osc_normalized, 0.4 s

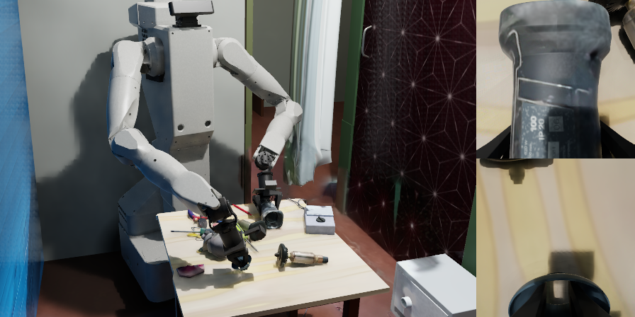R 751 -112 34, 14 34 -93, 92 -39 -1, 19. L 465 157 30, 57 -23 -79, -35 -94 2, 64. Camera 1925 -765 881, -83 45 -34, 48 88 0

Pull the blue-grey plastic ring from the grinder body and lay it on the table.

[0.014, -0.010, -0.088, 0.007, 0.008, -0.004, -0.02, -0.001, -0.008, -0.002, 0.004, -0.001, 0.002, 0.34]
